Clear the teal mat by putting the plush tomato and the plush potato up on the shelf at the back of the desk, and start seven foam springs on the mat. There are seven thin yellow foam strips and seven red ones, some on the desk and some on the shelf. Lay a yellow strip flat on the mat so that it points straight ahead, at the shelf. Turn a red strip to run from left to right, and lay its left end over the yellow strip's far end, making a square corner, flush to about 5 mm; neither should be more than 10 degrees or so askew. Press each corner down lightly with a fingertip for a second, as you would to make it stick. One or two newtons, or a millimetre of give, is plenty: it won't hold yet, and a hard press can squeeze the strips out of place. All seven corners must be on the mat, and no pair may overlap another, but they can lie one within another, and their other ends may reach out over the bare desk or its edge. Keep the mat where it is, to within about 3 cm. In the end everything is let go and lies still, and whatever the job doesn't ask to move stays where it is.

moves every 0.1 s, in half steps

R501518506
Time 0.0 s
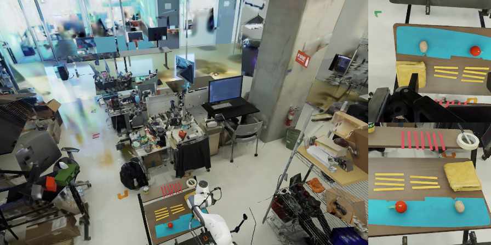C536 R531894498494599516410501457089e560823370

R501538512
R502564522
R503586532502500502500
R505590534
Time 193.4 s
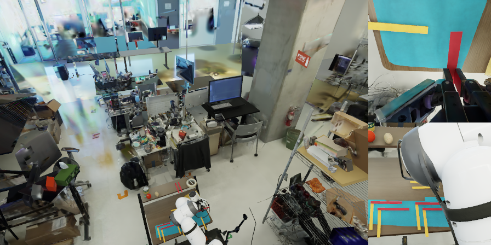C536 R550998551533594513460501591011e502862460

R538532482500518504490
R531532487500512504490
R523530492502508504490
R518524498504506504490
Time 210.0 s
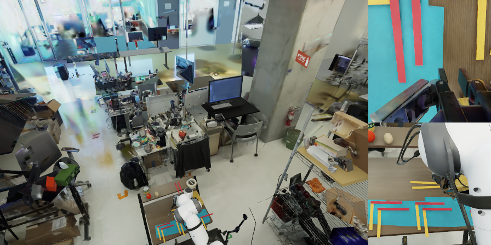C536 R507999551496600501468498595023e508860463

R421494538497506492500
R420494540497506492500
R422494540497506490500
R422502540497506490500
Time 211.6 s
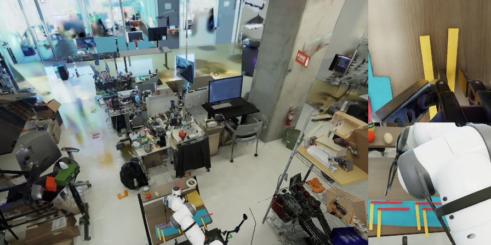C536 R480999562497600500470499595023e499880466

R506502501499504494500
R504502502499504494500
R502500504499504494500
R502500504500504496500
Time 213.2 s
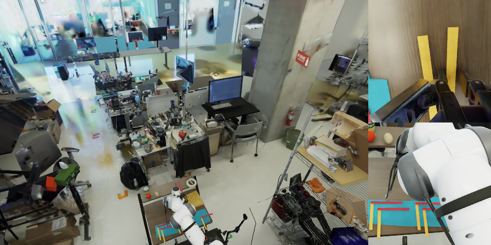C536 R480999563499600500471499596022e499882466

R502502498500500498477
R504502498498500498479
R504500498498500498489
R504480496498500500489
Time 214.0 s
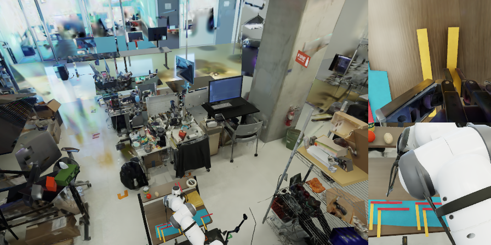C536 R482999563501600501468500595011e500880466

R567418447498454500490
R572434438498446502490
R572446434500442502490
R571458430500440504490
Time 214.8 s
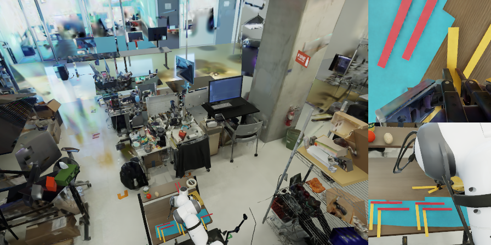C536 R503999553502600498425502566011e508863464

R566464435503438506490
R564466435502438504490
R564466435502438504490
R564466435502438504490
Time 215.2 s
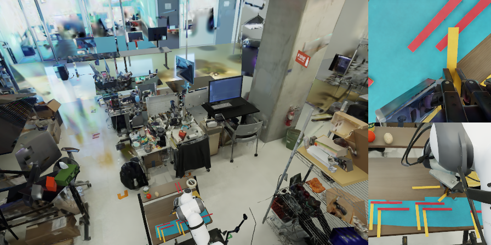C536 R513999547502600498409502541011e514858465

R564466435503438506490
R566466437505438506490
R566466437504438504490
R568466437504438504490
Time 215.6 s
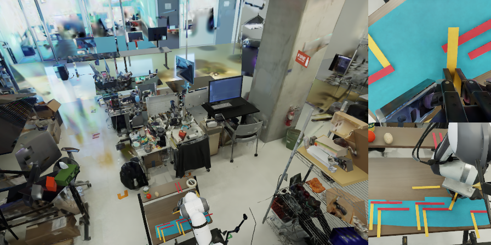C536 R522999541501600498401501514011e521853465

R566468437504438504490
R564472437504438504490
R564476437504438504490
R564484439504444502490
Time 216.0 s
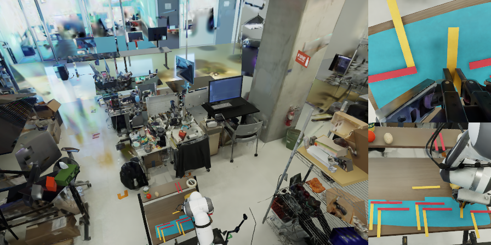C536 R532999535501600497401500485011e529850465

R560490442504454502490
R549490451504464502490e549470485
R534498460504476502490e537480490
R521502470504484502490
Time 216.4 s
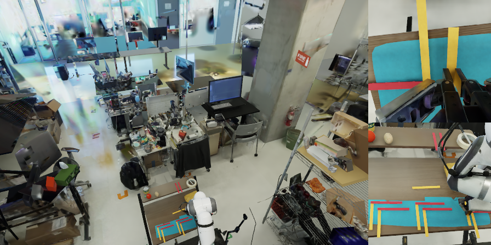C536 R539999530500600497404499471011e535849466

R514504476506490501490
R510508481506492501490
R508504483506494499490
R507504485506494499490
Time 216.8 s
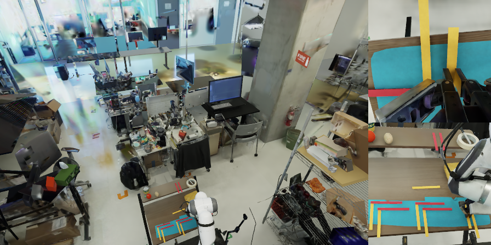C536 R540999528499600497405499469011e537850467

R507504489506494499490
R505500489506494499490
R507502491504494500490
R507502493504494500490
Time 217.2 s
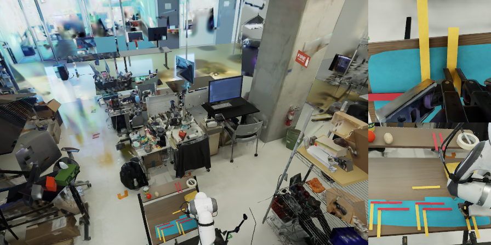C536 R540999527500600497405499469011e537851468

R508502495504496500490
R508500497506496499490
R508498499506496499490
R506494501506496499490
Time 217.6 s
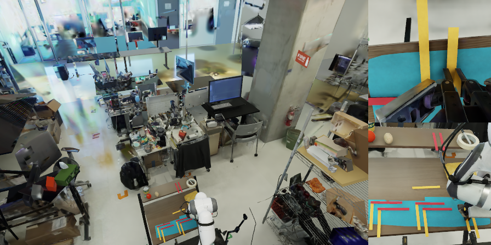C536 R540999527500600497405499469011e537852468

R506492501506496499490
R506490501506496499490
R506490501506496499490
R506492497
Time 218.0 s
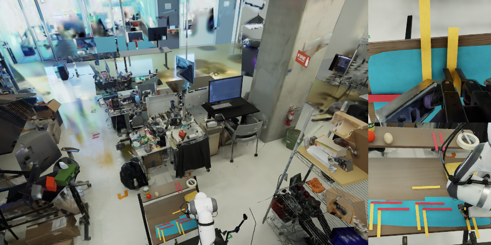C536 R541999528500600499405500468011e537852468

R505492493
R503494490
R501494490
R499492494
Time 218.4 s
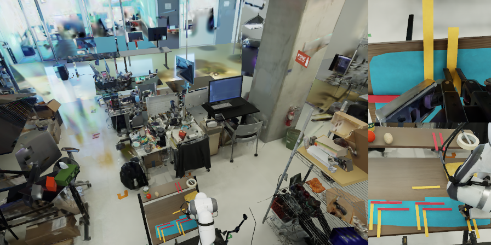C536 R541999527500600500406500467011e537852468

R498490496
R496490498
R496492498
R496496498
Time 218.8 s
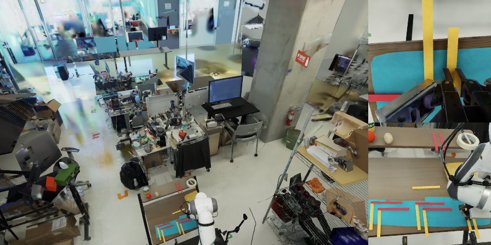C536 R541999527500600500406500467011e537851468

hold
hold
hold
hold
R500502500498500500514
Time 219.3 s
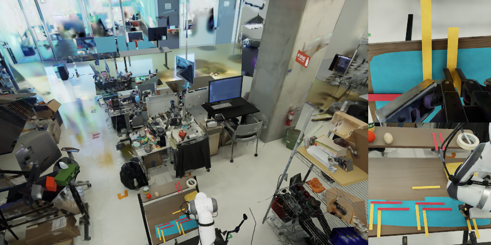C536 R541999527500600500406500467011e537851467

R500502500498500500509
R502496500498500500509
R502492500
R498474504
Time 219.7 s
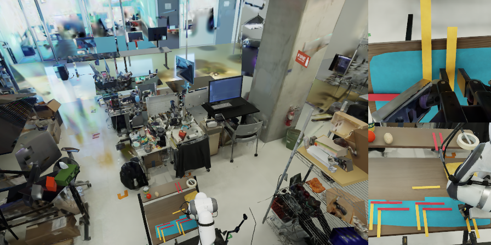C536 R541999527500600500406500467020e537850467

R495454507
R477430531500500500500
R459414552504500502500
R448418566506502501500
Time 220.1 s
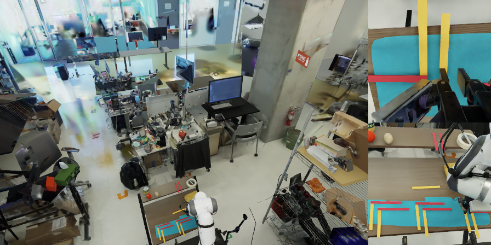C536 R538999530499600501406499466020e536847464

R443428572506502501500
R447444572506504501500
R466466556
R470474557504504500509
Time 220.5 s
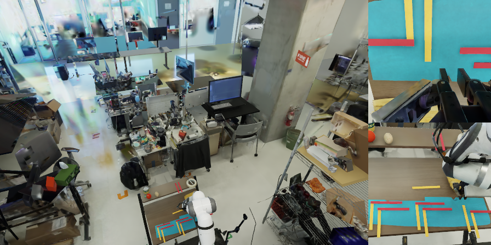C536 R528994540496600506406499465021e533843461

R468474562506504499509
R459470573506504499507
R468478560504504500500
R464476564504504500500
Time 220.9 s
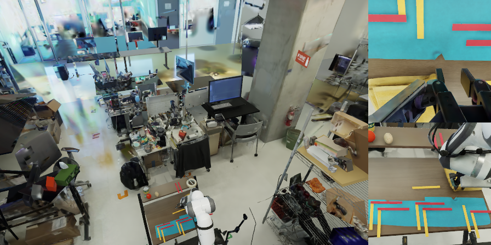C536 R521989548495599509406498465029e531843460

R463478568506504499500
R458474577508504499500
R468484564506504497500
R467486568504504498500
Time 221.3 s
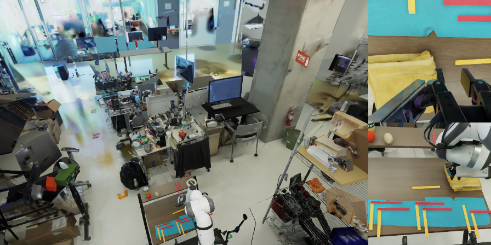C536 R514983556493599514406498465029e529843460

R465488572506504497500
R458484583506504497500
R471492569506504497500
R467492572506504497500
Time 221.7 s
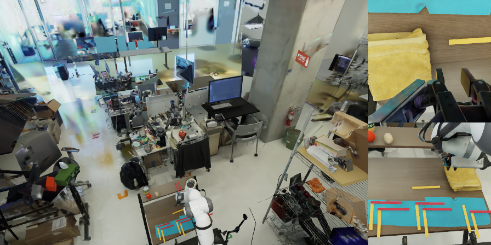C536 R508979563491598517406498465029e527845461

R468490576506504497500
R460486584506504497500
R469492572504504496500
R468496576506504495500
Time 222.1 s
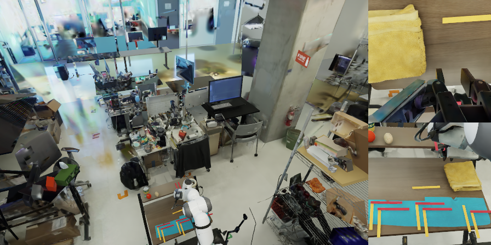C536 R500974572489597521406497465029e525848462

R466498580506504495500
R461498590508504497500
R472504575506504495500
R470508579508504495500
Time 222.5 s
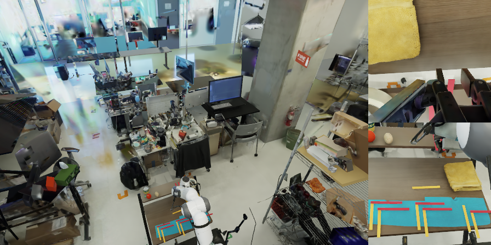C536 R494970581488596524406497465029e523852465

R469510586508504495500
R462510596508504495500
R472514581506502495500
R473524585506502495500
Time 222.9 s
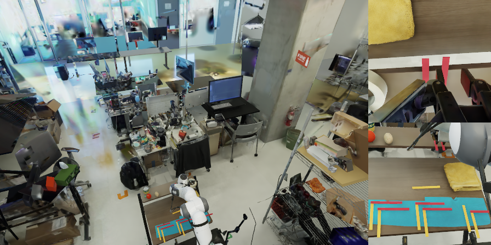C536 R488968589486595527406496465029e521857468

R473532587508504495500
R471536589508504495500
R480536576505504493500
R486546564503504494500
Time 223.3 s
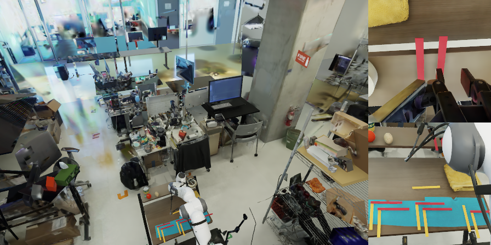C536 R482970599485594530406496465029e519868472

R495552553503504494500
R501554546501504492500
R506546536501504492500
R509542529501504492500
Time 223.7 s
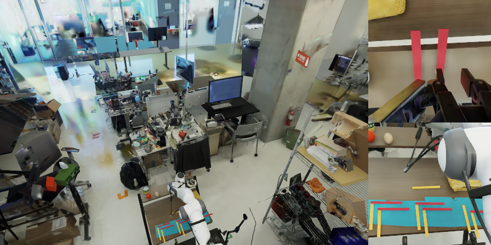C536 R480975603485594531406497465029e518876474

R512538523501504494500
R514536519501504494500
R516534514499506494500
R518532514499506494500
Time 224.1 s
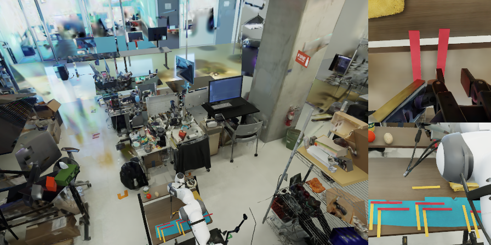C536 R479977604485594531406497465029e518879475

R518530514501504494500
R517528512501504494500
R517528512501504494500
R517526512501504494500
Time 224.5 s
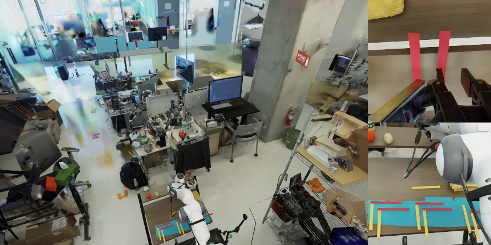C536 R479978604486594531406497465029e518880475

R518526514501504494500
R518528514501504494500
R518528514501504494500
R518526514501504494500
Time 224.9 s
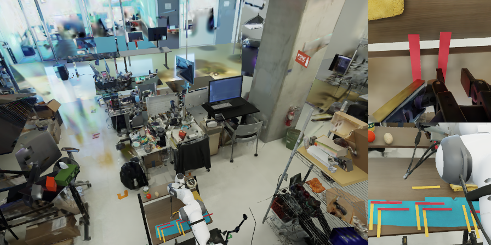C536 R479979604486594531406497465029e518881476

R518524514501504494500
R517522512501504494500
R517520512501504494500
R517520512501504494500
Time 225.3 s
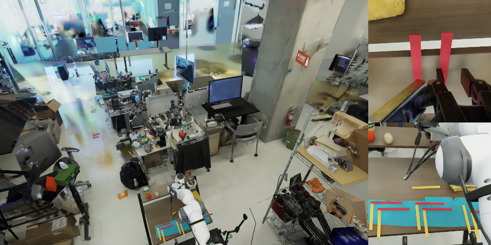C536 R480980604486594531406498465029e518882476

R515518511502504496500
R509514509
R505506506
R502506500
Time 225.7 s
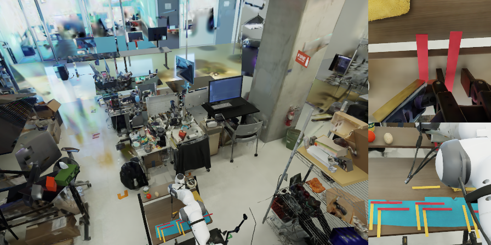C536 R481981606488594532406500467029e518884476

R500506498
R500506496
R500506496
R501504494498500498470
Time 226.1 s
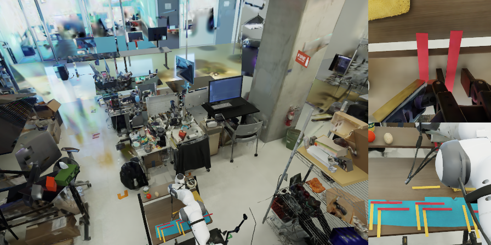C536 R481981606488594532406500467028e518884476

R501504494498500498470
R499504494498500500473
R499500494498500500484
R501482492498500500489
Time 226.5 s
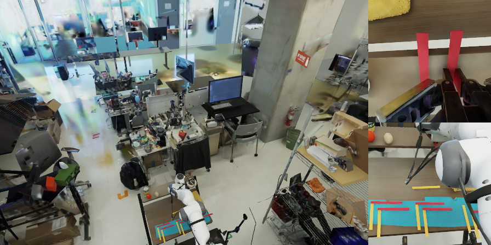C536 R481981606489594532406500467011e518884476

R505464489498500500489
R521450470498502500489
R539436452498504500490
R542434443
R553440428500520500490
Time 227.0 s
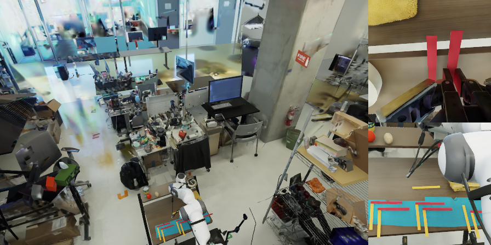C536 R486977604490594532405500469011e519877475

R558448416500534502490
R564462403500544502490
R565468393500550502490
R567474389500552502490
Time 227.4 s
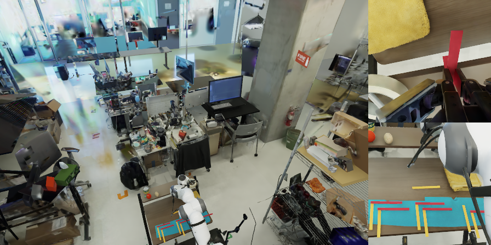C536 R495975596498595533401502489011e517866470

R569476388502554504490
R569480392503556506490
R570484394503556506490
R570488398503556506490
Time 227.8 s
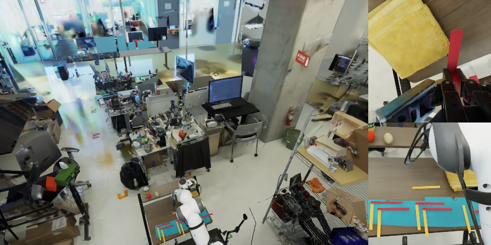C536 R505976585509594532401503517011e512858464

R568492403503554508490
R567500407505554508490
R567506411505554508490
R566512415505554508490
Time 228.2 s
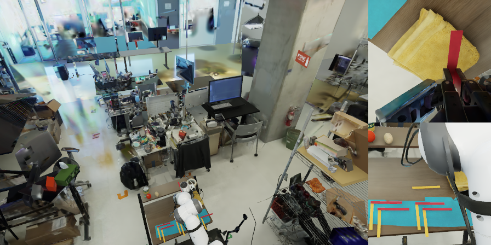C536 R515978577517594529408504539011e509855460

R564516419505554508490
R563522427505554508490
R564528433505556506490
R564536441505556506490
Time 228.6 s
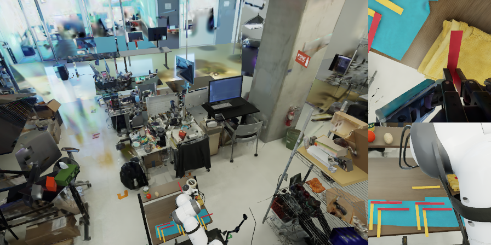C536 R525983567523594524422503563011e506855458

R565542445504556504490
R565548447504554504490
R563550447504554504490
R561554448502554504490
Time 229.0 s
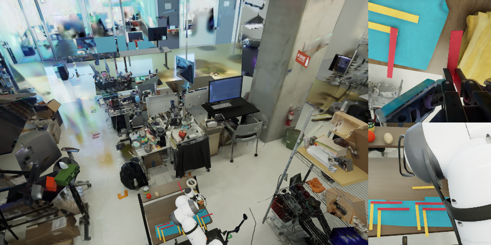C536 R537992561530594518445501583011e503860459

R555552450502554504490
R538536462500540504490
R527534469500528504490
R520530478500518504490
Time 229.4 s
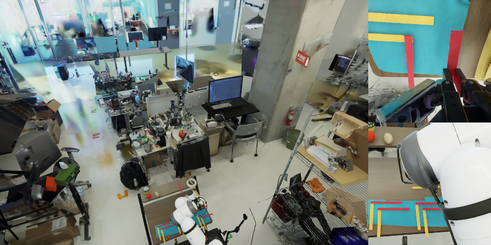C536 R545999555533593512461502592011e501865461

R516530480503512506490
R514528484503510506490
R511526489503508506490
R503522494503506508490
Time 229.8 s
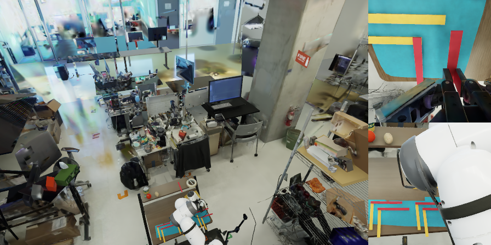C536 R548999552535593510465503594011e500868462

R496520500505504508490
R492518503505502508490
R490518503507502507490
R492518503507502507490
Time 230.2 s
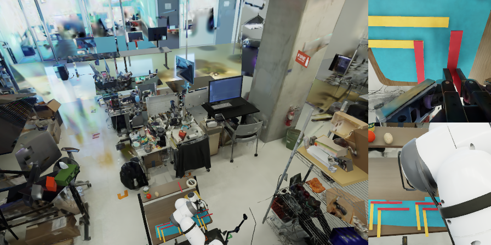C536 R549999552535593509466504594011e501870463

R492516503507502507490
R492510503505502508490
R492502505505502508490
R490498505505502510490
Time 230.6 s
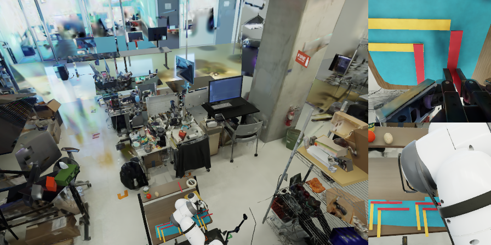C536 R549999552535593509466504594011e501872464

R490496503505502510490
R490498503505502510490
R490496501505500508490
R492494499503500506490
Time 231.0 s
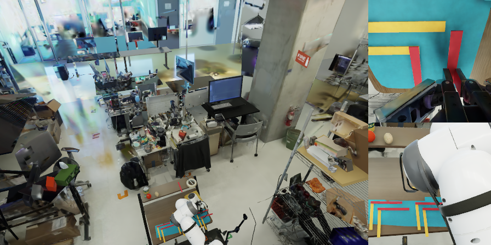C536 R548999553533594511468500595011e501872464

R494490497
R495490494
R497492492
R501496490
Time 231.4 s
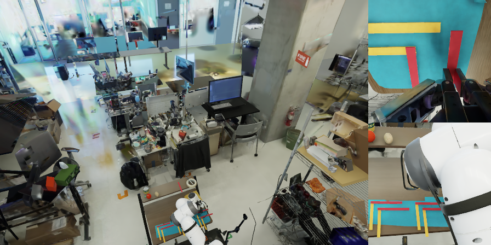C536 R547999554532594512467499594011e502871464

R503500488
R503500492
R502502496
hold
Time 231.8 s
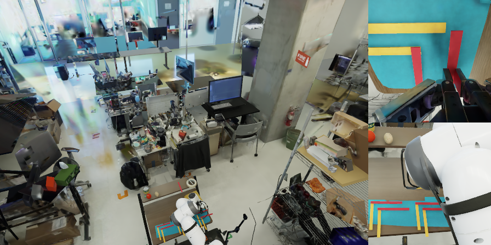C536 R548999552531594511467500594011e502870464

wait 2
R501504494
R503506488
R504508483
R504508481
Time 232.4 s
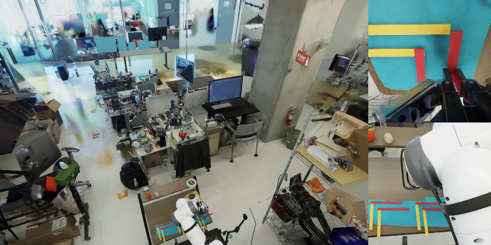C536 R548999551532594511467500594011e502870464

R502510484
R501512486
R501512488
R501510492
